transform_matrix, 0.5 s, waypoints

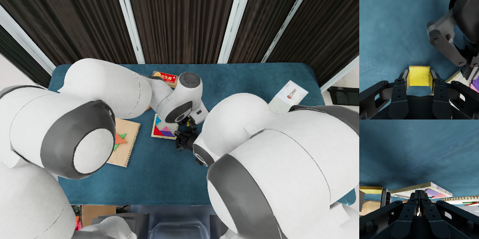R 413 10 28, 55 61 -57, -75 67 0, 1. L 478 -37 27, 0 -2 -100, -63 77 -2, 32. Camera 111 -9 867, 41 2 -91, 2 -100 -1
right matrix: -0.377 -0.746 0.549 0.413 -0.425 0.666 0.613 0.010 -0.823 -0.002 -0.568 0.028; gripper: 0.001
left matrix: -0.773 -0.635 0.001 0.478 -0.635 0.773 -0.019 -0.037 0.011 -0.016 -1.000 0.027; gripper: 0.032

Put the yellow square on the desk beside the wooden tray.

right matrix: -0.409 -0.746 0.526 0.403 -0.457 0.666 0.589 0.001 -0.790 0.001 -0.613 0.001; gripper: 0.000
left matrix: -0.756 -0.655 -0.001 0.483 -0.655 0.756 0.001 -0.043 0.000 0.002 -1.000 0.019; gripper: 0.000
